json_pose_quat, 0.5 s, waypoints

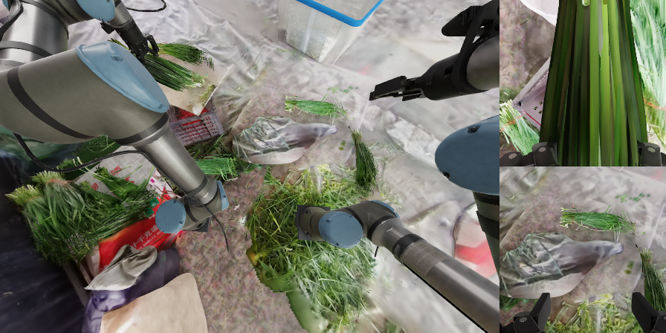R 376 -350 616, 47 2 -88, 4 -100 0, 88. L 649 510 454, -1 -1 -100, 91 -42 0, 66. Camera 51 9 946, 28 4 -96, 7 -100 -2
{"right": {"position": [0.376, -0.350, 0.616], "rotation": [0.004, -0.970, -0.019, -0.242], "gripper": 0.088}, "left": {"position": [0.649, 0.510, 0.454], "rotation": [0.001, 0.844, 0.537, -0.004], "gripper": 0.066}}

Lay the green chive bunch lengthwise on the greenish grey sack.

{"left": {"position": [0.647, 0.428, 0.560], "rotation": [0.001, 0.915, 0.403, -0.003], "gripper": 0.028}}
